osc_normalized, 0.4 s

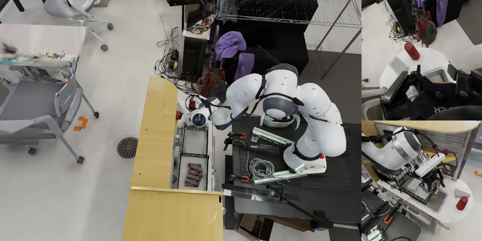R 549 -251 177, -4 -65 -76, -95 27 -18, 69. Camera 572 594 1469, 6 -51 -86, -99 -12 0

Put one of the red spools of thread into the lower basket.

[0.092, -0.233, -0.135, -0.226, 0.156, 0.440, -0.56]
